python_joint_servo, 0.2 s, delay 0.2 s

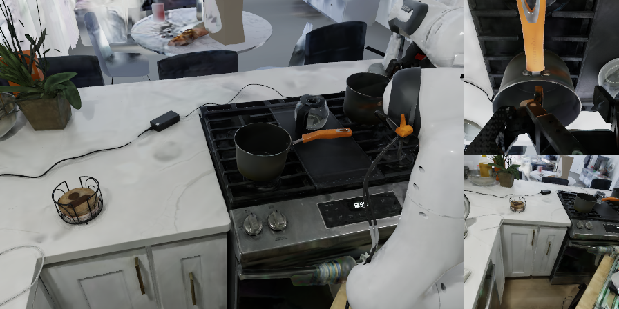R joints -52 11 -26 -93 23 122 -44, 230 -665 253, 30 -26 -92, 66 75 0, 54. Camera 75 481 767, 44 -65 -62, -82 -57 1
arm.servo_j([-0.902, 0.199, -0.458, -1.629, 0.402, 2.121, -0.772])
arm.gripper.move(0.054)

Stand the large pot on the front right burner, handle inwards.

arm.servo_j([-0.970, 0.177, -0.415, -1.900, 0.942, 2.489, -1.295])
arm.gripper.move(0.066)
